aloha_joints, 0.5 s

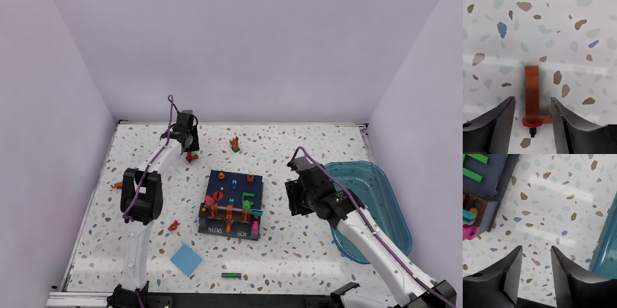R joints 26 72 64 -47 5 7, 277 -178 181, 55 18 -82, 31 -95 0, 34. L joints -12 139 116 -28 -11 -14, 589 206 50, 64 6 -77, 10 -99 1, 43. Camera -94 14 996, 56 1 -83, 1 -100 -1
[-0.212, 2.429, 2.032, -0.490, -0.197, -0.238, 0.50, 0.454, 1.261, 1.121, -0.815, 0.082, 0.116, 0.39]

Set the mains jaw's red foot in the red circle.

[-0.207, 2.511, 2.095, -0.465, -0.207, -0.234, 0.51, 0.454, 1.261, 1.121, -0.815, 0.082, 0.116, 0.40]
